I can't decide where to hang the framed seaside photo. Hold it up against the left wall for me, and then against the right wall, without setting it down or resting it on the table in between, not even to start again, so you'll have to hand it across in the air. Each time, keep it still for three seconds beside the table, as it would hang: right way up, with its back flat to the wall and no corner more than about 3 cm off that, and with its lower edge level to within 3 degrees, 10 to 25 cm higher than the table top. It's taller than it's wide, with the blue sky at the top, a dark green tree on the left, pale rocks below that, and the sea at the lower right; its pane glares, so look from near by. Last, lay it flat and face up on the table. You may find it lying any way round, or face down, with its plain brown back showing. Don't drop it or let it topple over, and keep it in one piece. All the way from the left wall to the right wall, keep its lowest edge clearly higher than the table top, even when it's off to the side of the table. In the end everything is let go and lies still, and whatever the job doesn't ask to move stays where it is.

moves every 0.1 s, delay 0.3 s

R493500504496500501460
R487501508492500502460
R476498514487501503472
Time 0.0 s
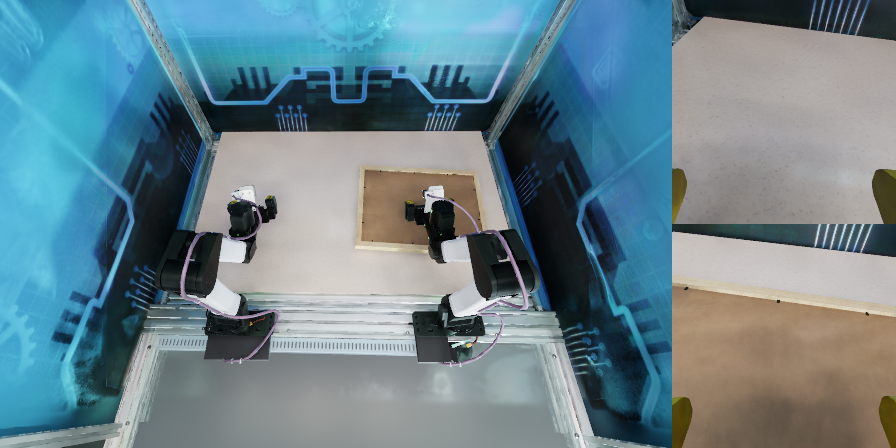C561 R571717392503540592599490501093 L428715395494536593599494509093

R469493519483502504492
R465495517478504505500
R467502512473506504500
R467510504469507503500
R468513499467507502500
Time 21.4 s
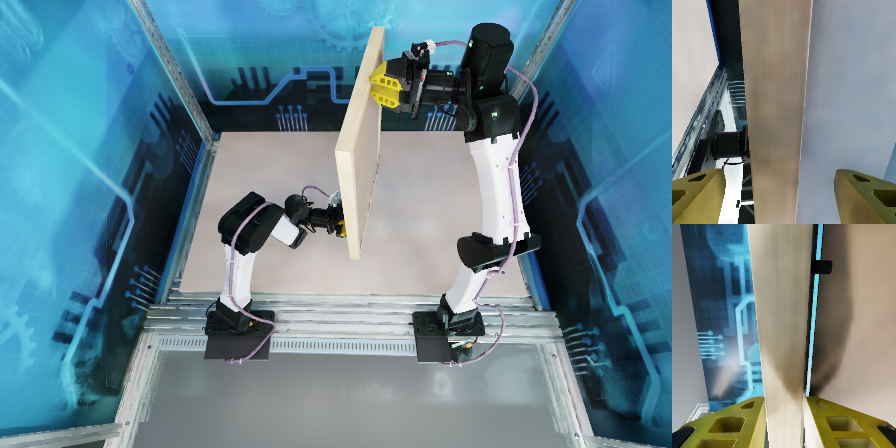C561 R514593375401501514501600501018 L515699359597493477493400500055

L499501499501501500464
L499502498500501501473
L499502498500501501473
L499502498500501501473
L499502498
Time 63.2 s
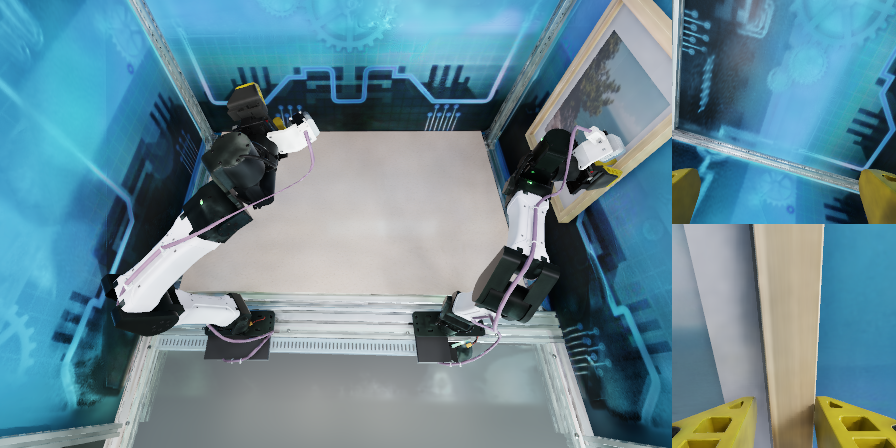C561 R656640359600498496496502400027 L465597369499491600529595508080

R499498499
R499497499
R499497499
R499497499
R499497499
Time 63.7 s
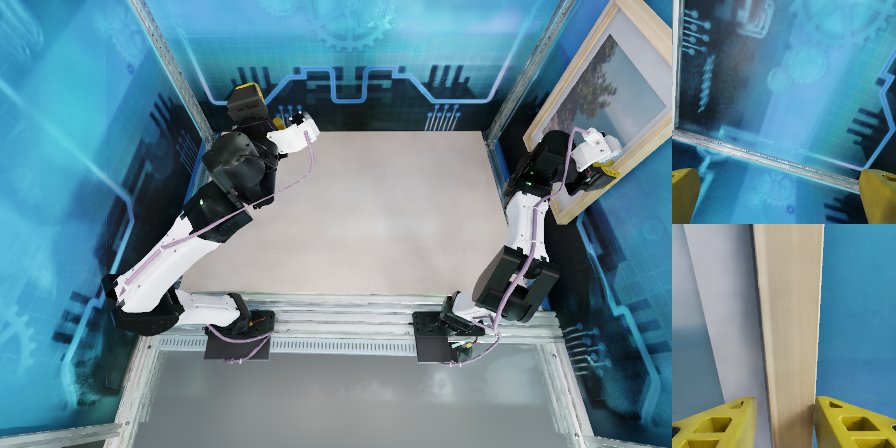C561 R656641359600498496496500400027 L465597369499491600529595508080

R499497499
R499497499
R500497499
R500497499
R500497499
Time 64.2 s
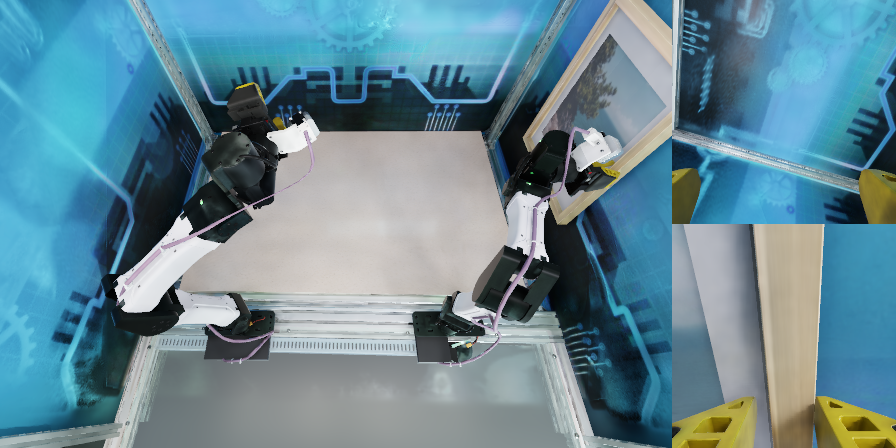C561 R656641359600498496496500400027 L465597369499491600529595508080

R499497499
R500497499
R500497499
R500497499
R499497499
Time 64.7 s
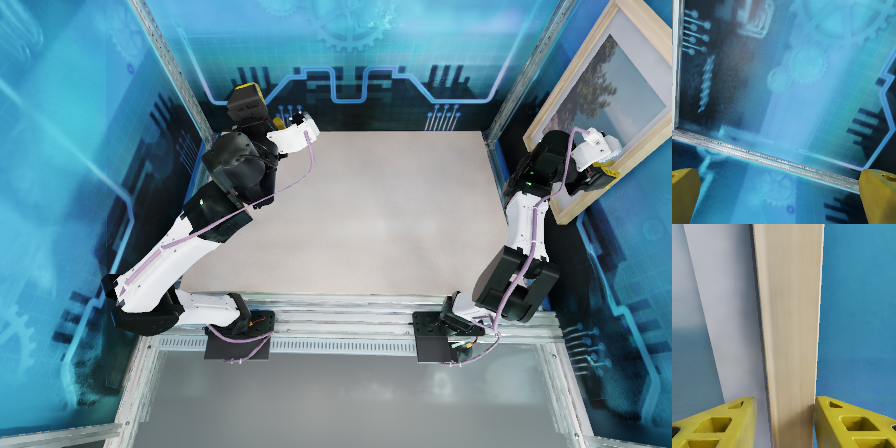C561 R656641359600498496496500400027 L465597369499491600529595508080

R500498499
R500498499
R500498499
R499498500
hold
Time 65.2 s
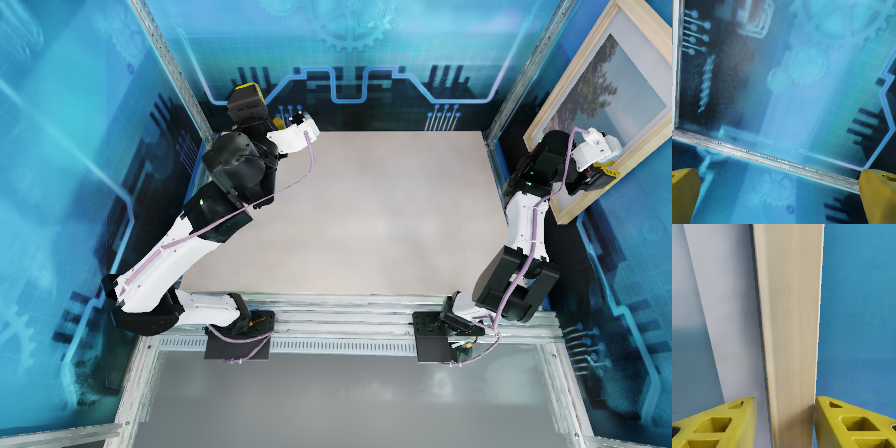C561 R656641359600498496496501400027 L465597369499491600529595508080

hold
hold
hold
hold
hold
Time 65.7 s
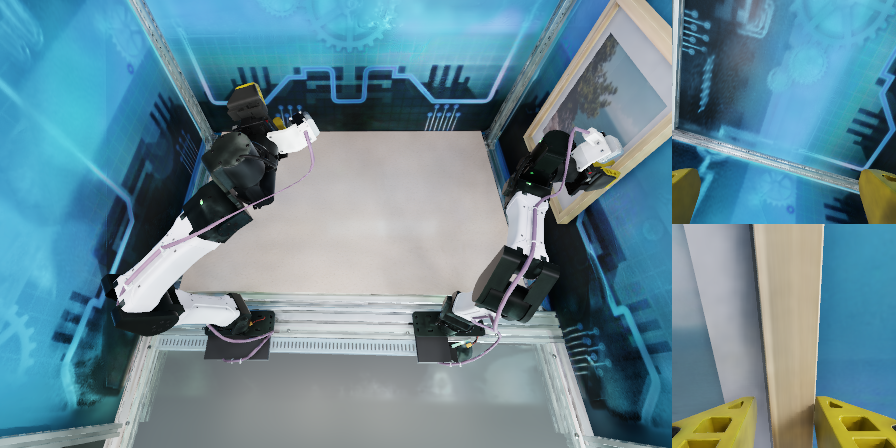C561 R656641359600498496496501400027 L465597369499491600529595508080

hold
hold
hold
hold
hold
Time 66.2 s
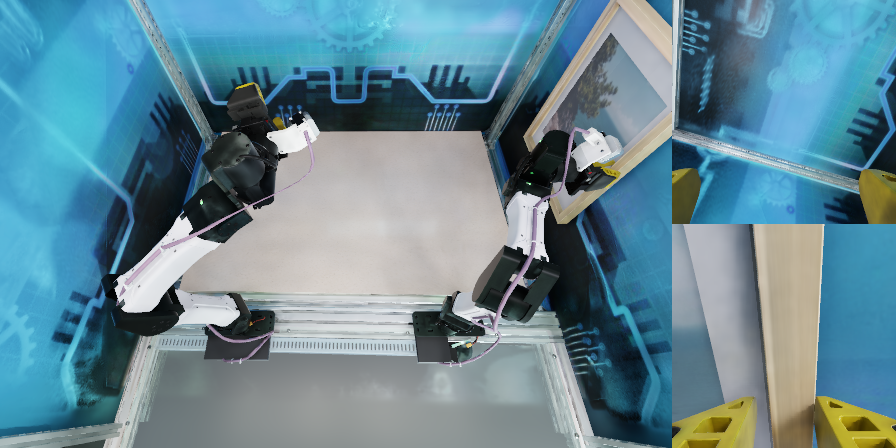C561 R656641359600498496496501400027 L465597369499491600529595508080

hold
hold
hold
hold
hold
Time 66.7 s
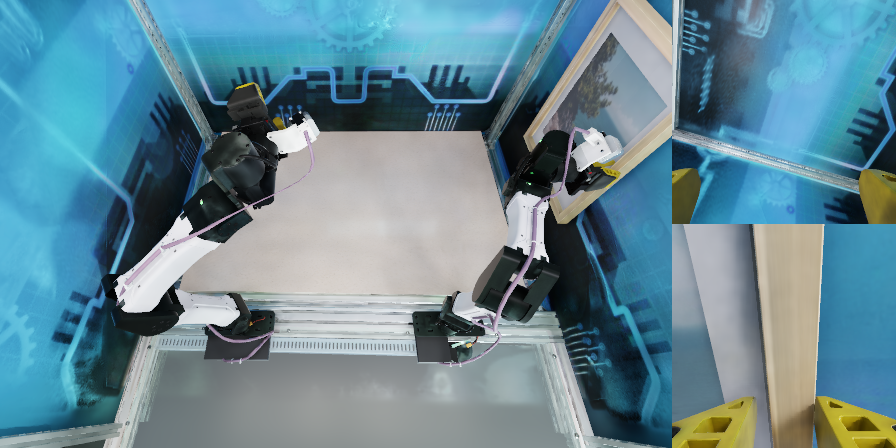C561 R656641359600498496496501400027 L465597369499491600529595508080

hold
hold
hold
hold
R493502500500499501490
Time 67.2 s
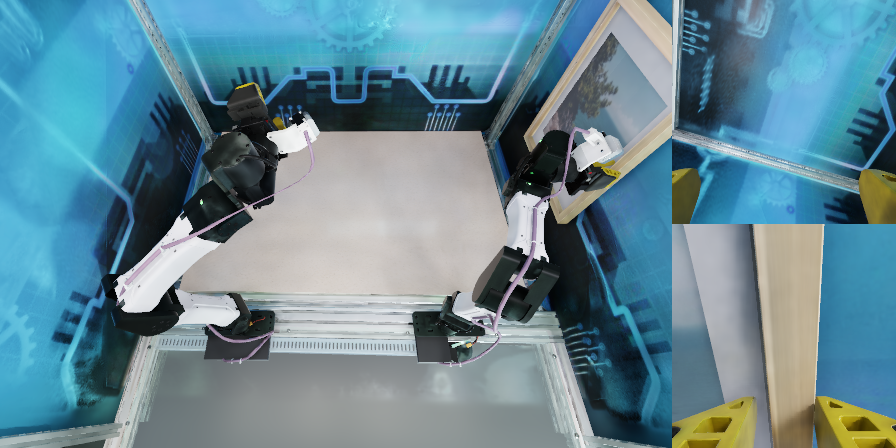C561 R656640359600498496496501400027 L465597369499491600529595508080

R485504501500497502490
R473511501499495505490
R464519503497493507490
R462533504493491511490
R464546505489490513490
R470559504484491516490
R474567503481491518490
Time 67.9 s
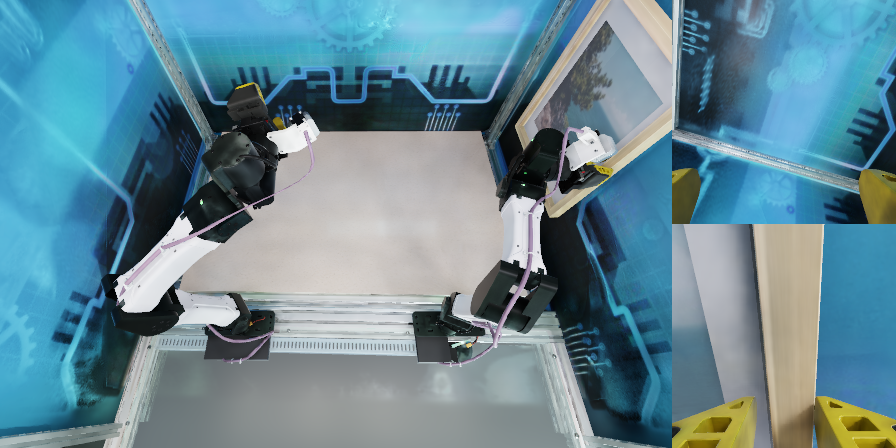C561 R645636360600499505505511401027 L465597369499491600529595508080

R476570503479491519490
R475570502479489521490
R472566501481488523490
R469561498483488525490
R468554495485490526490
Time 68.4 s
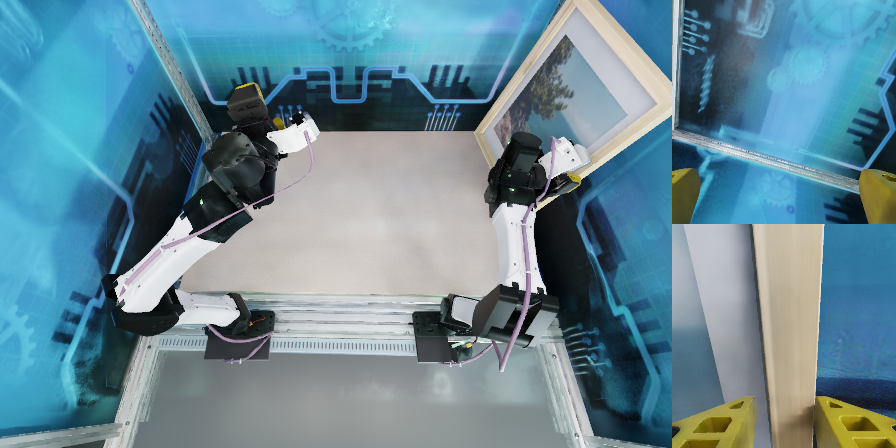C561 R636647361598514516515507401027 L465597369499491600529595508080

R467551493487492526490
R467550492486494526490
R466552491484495526490
R465553491481495527490
R464555491479495527490
